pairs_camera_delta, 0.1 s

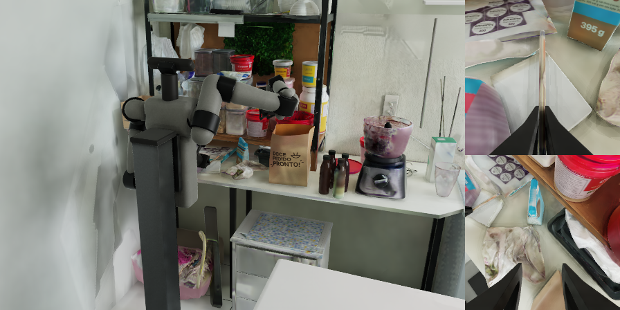R 150 -179 2064, -29 52 80, 89 -16 43, 36. L -123 39 2188, 50 17 85, 83 19 -52, 5. Base. Camera 838, 0 -94 -34

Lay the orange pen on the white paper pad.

R: position x=-16 y=+3 z=+24 rotation rx=+0.3 ry=+1.6 rz=+0.4 grip=-1 | L: position x=+0 y=+0 z=+0 grip=-5 | base forward=+0 left=+0 turn_left=-0.1
